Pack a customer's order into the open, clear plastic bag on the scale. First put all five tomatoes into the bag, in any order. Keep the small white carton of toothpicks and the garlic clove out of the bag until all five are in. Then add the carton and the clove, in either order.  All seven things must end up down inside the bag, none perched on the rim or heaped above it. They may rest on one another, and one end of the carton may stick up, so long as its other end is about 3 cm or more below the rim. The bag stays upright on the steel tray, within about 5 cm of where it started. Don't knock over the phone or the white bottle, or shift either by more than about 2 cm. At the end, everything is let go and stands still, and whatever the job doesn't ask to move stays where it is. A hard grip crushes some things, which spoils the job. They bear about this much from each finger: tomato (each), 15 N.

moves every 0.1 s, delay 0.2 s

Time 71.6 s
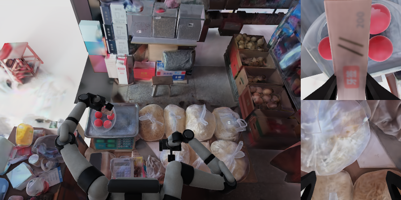C555 R534797357503600502400502501089e591739295 L418777422502600509460509409034e408704331

L500531516499502499500
L502532514499502498500
L504529510
L505528504
L503522500
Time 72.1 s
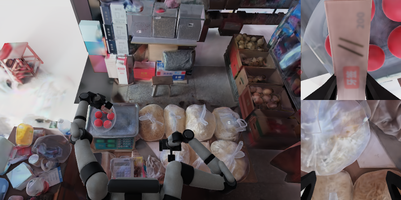C555 R534797357503600502400502501089e591739295 L415787433502599511457511410034e418714341

L502520498
L502517496
L502517494
L502516493498501499514
L502516493498501499514
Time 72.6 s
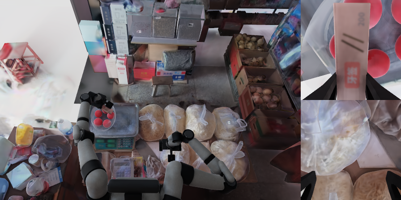C555 R534797357503600502400502501089e591739295 L415790436503599512457512411034e419721343

L501514494498500499509
L500504499
L501499502
L501497502
L500486501501497501500
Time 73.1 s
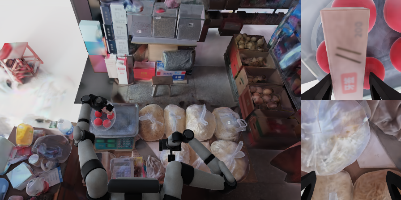C555 R534797357503600502400502501089e591739295 L415795433502600508456508411046e419722343

L497474500502494502500
L486456498504490503500
L475447495504488503500
L460448487504485504500e469462471
L452454480504485505500e461466465
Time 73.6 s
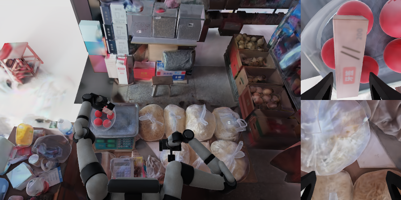C555 R534797357503600502400502501089e591739295 L416788430501600508462508408046e420712341

L454467477502487504500
L459476481502488503500
L468481484502491503500
L481485490501494502500
L477476492502492502500
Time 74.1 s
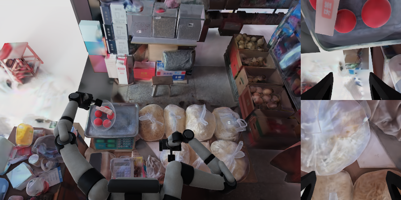C555 R534797357503600502400502501089e591739295 L396770422492599513483511402046e408698329

L469468489502489503500
L474472491501491502500
L484482494500495501500
L497496498
L501500498
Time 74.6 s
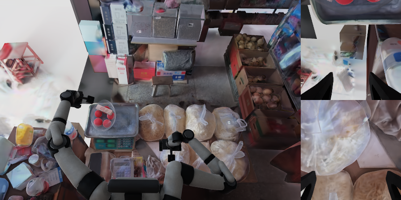C555 R534797357503600502400502501089e591739295 L384759419486598515496515401046e405693323

L502501498
L501501498
L500501498
L501501498
hold
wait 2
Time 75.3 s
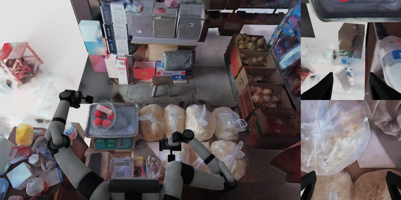C555 R534797357503600502400502501089e591739295 L384758419486598514496514401046e405692323

R502500502e500500500
R506502508501502500500e500499501
R513504517501504500500e499498503
R521504525502506500500e499497505
R527504531503508500500e499496506
R533505534504509500500e499495507
R539506536504510500500e498495508
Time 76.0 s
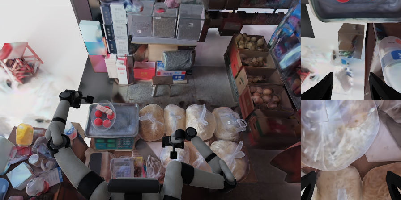C555 R541799364503600504400503508089e591739296 L384759419486598514497514401046e405692323

R544506536503511500500e497494510
R550505535503511500500e497493511
R553503533503511500500e497491512
R556501528503512500500e497490512
R557501522502512500500e496490512
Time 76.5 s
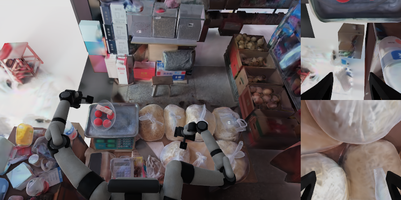C555 R564802381505599509404502528089e590736300 L384759419486598514497514401046e405692323

R559500516501512500500e496490512
R557500510501511501500e495489513
R554499505500511501500e495488512
R550498499499511501500e495488512
R545497495499510501500e495489510
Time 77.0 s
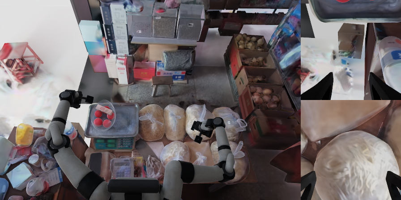C555 R595803389507599511413501548089e588731306 L384759419486598514497514401046e405692323

R540496491499509501500e496489508
R534497487499509501500e496489507
R528497487499508502500e497490506
R525497487499506502500e496492507
R520496488499505501500e497492506
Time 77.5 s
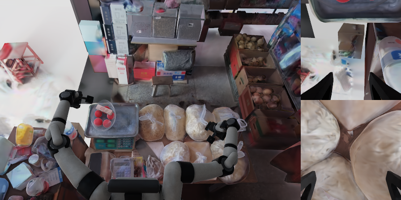C555 R616801384507599508423500563089e586725310 L384759419486598514497514401046e405692323

R510497493499504502500e498494504
R504499495e498497503
Re500498500
R499497502
hold
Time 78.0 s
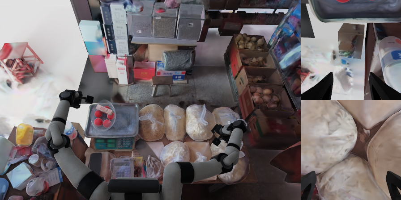C555 R624801379506600506428500569089e585723312 L384759419486598514497514401046e405692323

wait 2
R497504499503499501495
R494510497505498501495
R495514493505498501492
R497517489503499501492
R496516492503499501492
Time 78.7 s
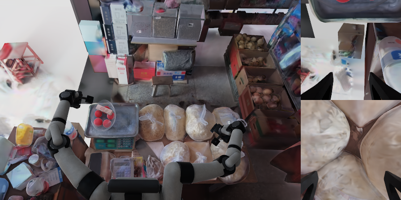C555 R621801381504599512426495567083e587722309 L384759419486598514497514401046e405692323

R495516495504498501492
R495517495504498501492
R496517494503498501492
R498512494501499500492
R498511496502499500492
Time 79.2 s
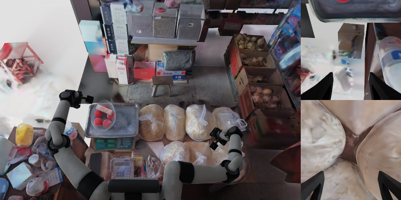C555 R619808379501598520424488564067e589722303 L384759419486598514497514401046e405692323

R497511498503498501492
R497513496502498501492
R497513496502499501492
R497511498502499500492
R497511497502498500492
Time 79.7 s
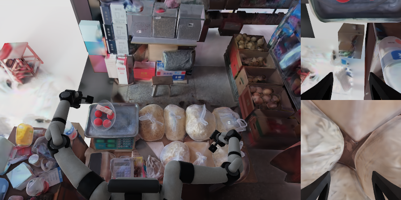C555 R618812379500597525423484562051e590723301 L384759419486598514497514401046e405692323

R497510496501499500492
R498509497501499500492
R499508498501499500492
R498508499501499501492
R498508500501499501492
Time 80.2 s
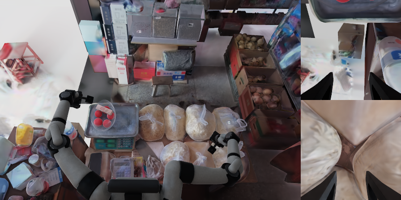C555 R617815379499596529422481560035e590724300 L384759419486598514497514401046e405692323

R499507500502499500492
R500507501502500500495
R500506501502500500500
R499506501
R500506501502499500500
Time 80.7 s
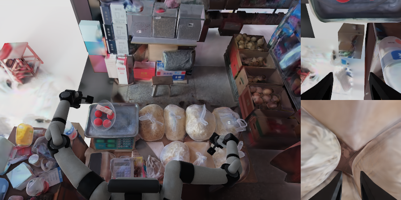C555 R616818378498595530422479559022e590726300 L384759419486598514497514401046e405692323

R499506502503499501500
R499506502
R500503503
R501501503
R502499503
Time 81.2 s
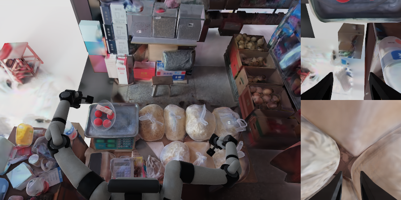C555 R615821378496595532421477557022e590727300 L384759419486598514497514401046e405692323

R503500501
R503500501
R502500502
R502500501
hold
hold
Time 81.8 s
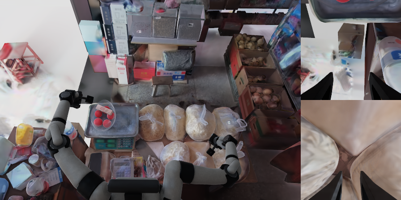C555 R615821379496594533421477557022e590728300 L384759419486598514497514401046e405692323

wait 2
R500505502
R499511504500502501500
R497516504499503502500
R495517503498503502500
R496510501
R496509501
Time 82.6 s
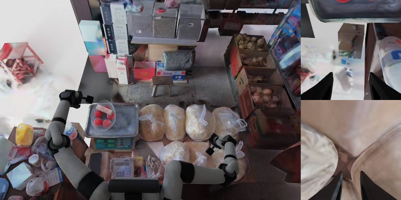C555 R616824381497594534423476559022e589732302 L384759419486598514497514401046e405692323

R498510502499501501500
R497512502499502501500
R494512501498502502500
R496511502
R498509501
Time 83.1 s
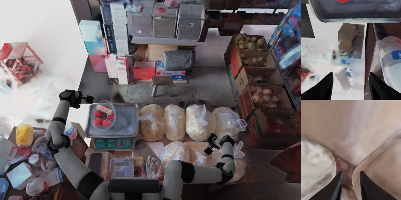C555 R616829383497594534425475562022e587737305 L384759419486598514497514401046e405692323

R496507502
R495507501
R495507501
R495506501
R495506500
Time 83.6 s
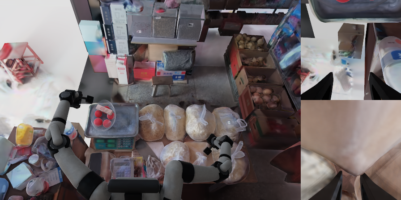C555 R616833384497594533426476563022e585740307 L384759419486598514497514401046e405692323

R495506500
R496506500
R496506499
R496507499
R496507499
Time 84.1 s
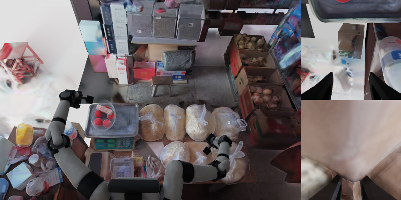C555 R616834385497594534426475563022e583743310 L384759419486598514497514401046e405692323

R495508499
R495509498
R494509497
R494510496
R493511496
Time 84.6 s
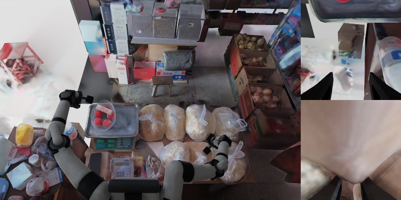C555 R616835385497594534426475563022e582744311 L384759419486598514497514401046e405692323

R493511496
R494510496
R493510496
R493509496
R494508496
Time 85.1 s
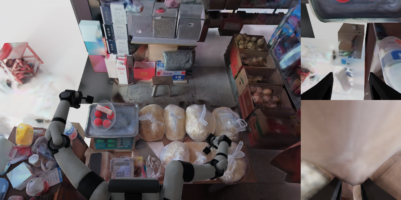C555 R616836386497594534426475562022e582744311 L384759419486598514497514401046e405692323

R494508496
R494509496
R494509496
R494508496
R494508496
R494509496
R494509496
R493508496
R494505495
R495502493
R493502491
R492503490
R492506490
R492507490
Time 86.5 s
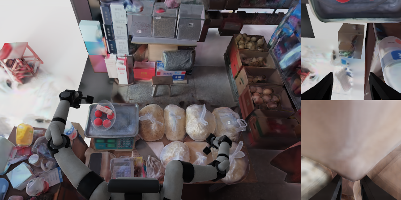C555 R616834385497594535427474563022e583743309 L384759419486598514497514401046e405692323

R492507491
R493508491497499501500
R495509493497499501500
R496508495497499501500
R497508498497499501500
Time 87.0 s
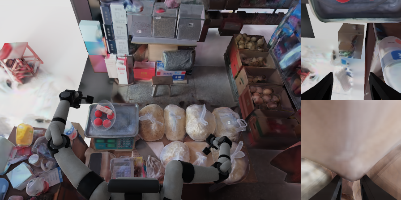C555 R615834384497594535427474563022e585741307 L384759419486598514497514401046e405692323

R497507498
R498506499
R498505498
R498506499
R497506500
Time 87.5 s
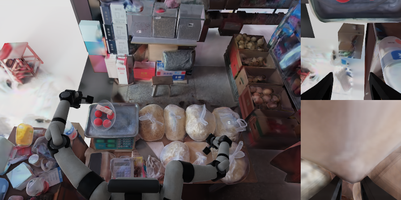C555 R615835385496594534427475563022e583743310 L384759419486598514497514401046e405692323

R496507499
R495508498
R494508498
R494509497
R493510497
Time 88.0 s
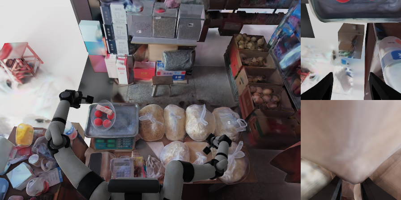C555 R616836385497594533427475563022e581744312 L384759419486598514497514401046e405692323

R493509496
R493509496
R494508496
R494508496
R494508497
R494508497
R493509496
R493508496
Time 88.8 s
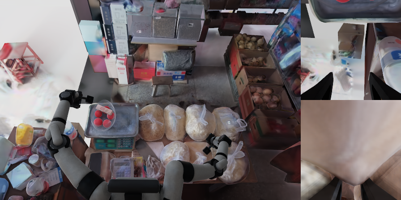C555 R616836386497594534427475563022e581745312 L384759419486598514497514401046e405692323

R494508496
R494508496
R494508496
R494508496
R494508496
R495510496
R495512497
R495513497
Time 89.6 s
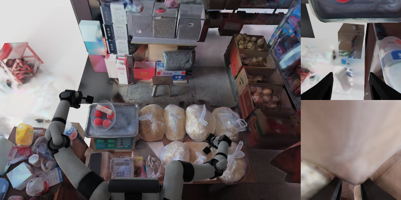C555 R616836386496594534427475563022e581745312 L384759419486598514497514401046e405692323

R493511496
R493509496
R494508496
R493509496
R493509497
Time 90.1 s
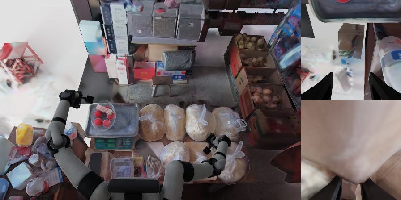C555 R617837386496594534427474564022e579746314 L384759419486598514497514401046e405692323

R493508497
R493508497
R494508496
R494508496
R494508496
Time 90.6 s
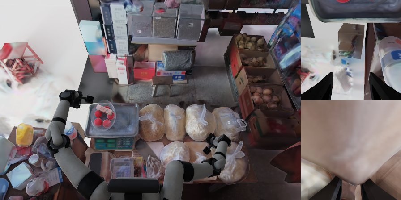C555 R617837386497594534426475563022e579746314 L384759419486598514497514401046e405692323

R494508496
R494508496
R494508496
R494508496
R494507497
R494507496499500500495
R493508496499500501495
R494508495498499500494
R492508496
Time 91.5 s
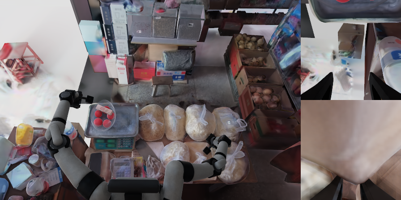C555 R617837386497594534427475564019e580746314 L384759419486598514497514401046e405692323

R493509496
R494509495
R492508496
R493508496
R493508495498499502495
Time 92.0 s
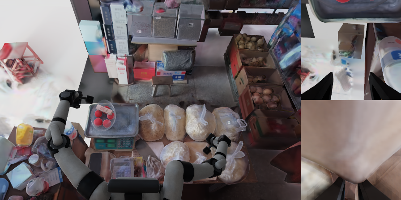C555 R617837386498594534426475563015e580745314 L384759419486598514497514401046e405692323

R493508496498499502495
R493508496498500501495
R494508496498500501495
R494509494498499501495
R493508495498499501495
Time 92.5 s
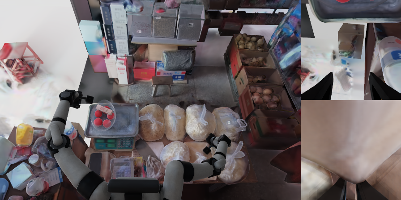C555 R617837386497594534427475563012e579746314 L384759419486598514497514401046e405692323

R493508495498500501506
R493508494
R493509494
R492509494498498501500
R492509495
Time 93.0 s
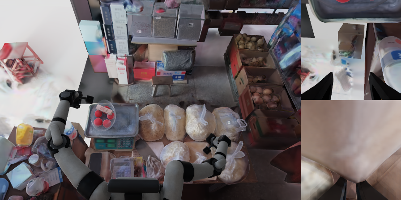C555 R617837386498594534427475564011e580745314 L384759419486598514497514401046e405692323

R493509494497499501500
R493509494497499501500
R493508495
R493508495
R493508495
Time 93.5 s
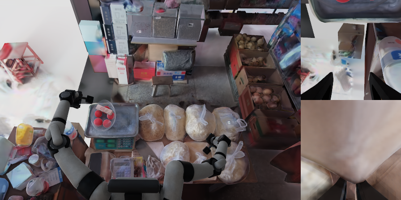C555 R617837386498594534426475563011e579745314 L384759419486598514497514401046e405692323

R493508495
R493508495
R493508495
R493508495
R495503497
R498498499
R499493500
R501490501
R503487501
R502484501
